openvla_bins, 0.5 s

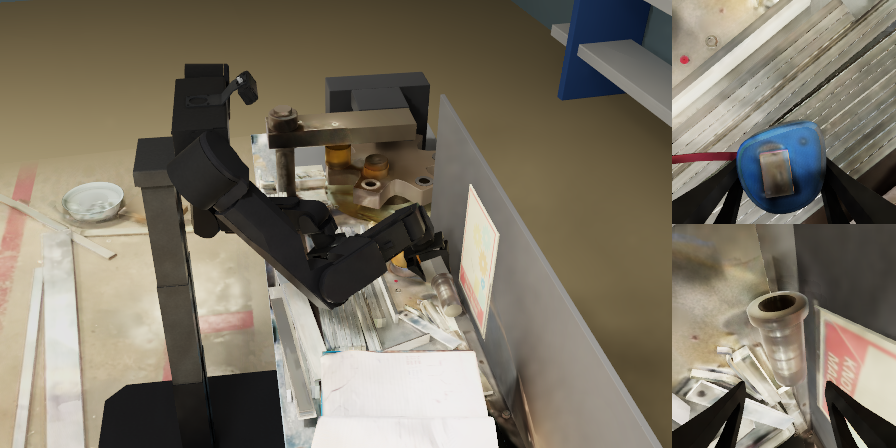R 251 122 1931, 42 81 42, 90 -33 -27, 63. L 9 127 1975, 38 87 32, -49 48 -73, 55. Camera 1286, 0 -83 -56

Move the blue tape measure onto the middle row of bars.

132 133 136 98 103 129 159 128 138 132 130 132 132 37
